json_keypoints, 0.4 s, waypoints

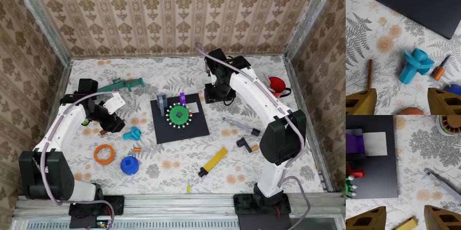R 358 -148 178, 20 5 -98, 15 -99 -2, 36. L 293 231 140, 24 -40 -88, -78 -62 7, 48. Camera -161 0 965, 50 2 -87, 0 -100 -2
{"right": {"points": [333.5, -153.8, 295.0, 353.9, -120.4, 178.2, 362.3, -175.8, 177.2]}, "left": {"points": [264.6, 278.9, 245.5, 266.5, 209.5, 141.9, 320.1, 251.6, 137.2]}}

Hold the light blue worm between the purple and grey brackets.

{"right": {"points": [293.5, -217.6, 299.3, 321.0, -182.9, 184.2, 329.9, -239.2, 183.4]}, "left": {"points": [263.2, 294.1, 217.9, 264.9, 214.5, 122.7, 322.1, 240.2, 122.9]}}
